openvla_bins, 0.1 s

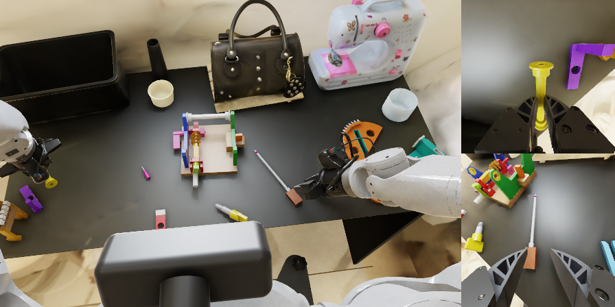R 190 87 902, -52 14 84, 76 -36 54, 41. L -497 39 922, -16 32 93, -79 53 -32, 14. Camera 856, 0 -51 -86

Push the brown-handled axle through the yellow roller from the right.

127 134 124 141 135 129 124 128 128 128 128 128 128 0
